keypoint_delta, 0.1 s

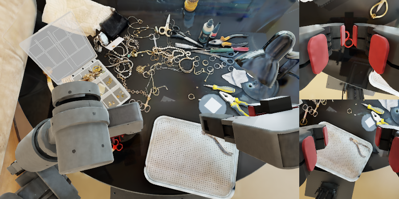R 218 507 115, -7 95 30, 98 1 19, 106. L -92 722 87, 0 100 0, 98 0 21, 41. Camera 753, 3 95 30, 100 -3 0

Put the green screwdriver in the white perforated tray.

R500500500 L508459523543498510460500493
